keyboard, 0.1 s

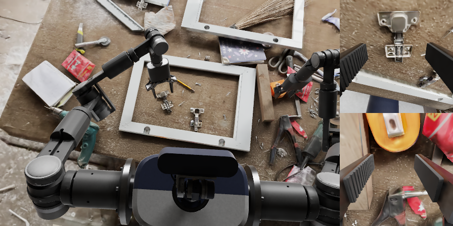R 512 1236 493, 1 100 0, 100 -1 8, 55. L -31 1238 500, 11 94 -32, 94 1 33, 73. Camera 1296, 0 95 31, 100 0 0

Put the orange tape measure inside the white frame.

R> a1 f5 w1 x1 L> z2
